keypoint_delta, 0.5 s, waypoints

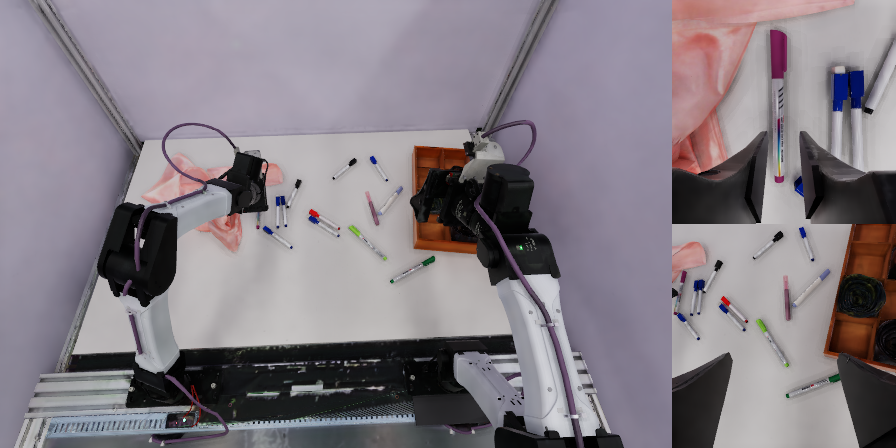R 195 573 423, -26 43 86, 96 25 16, 87. L -227 817 585, -4 77 64, 100 -1 7, 25. Camera 864, 0 84 54, 100 0 0

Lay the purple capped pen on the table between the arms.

R500500500 L497529500495511486504510487
